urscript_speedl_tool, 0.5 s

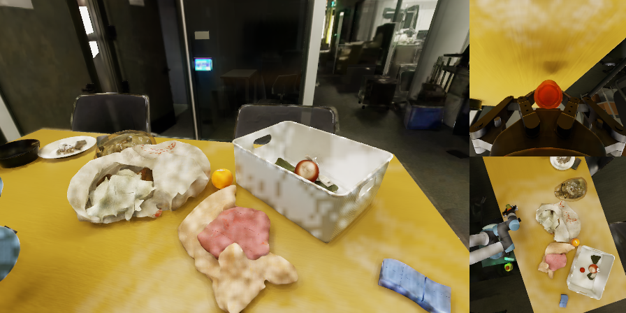R -625 406 309, -70 71 3, -4 0 -100, 45. Camera 470, -1 48 88, 100 3 0

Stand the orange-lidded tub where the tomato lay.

speedl(in_tool([0.192, -0.127, -0.173, 0.33, 0.70, -0.42]), a=5)
rq_move(239)
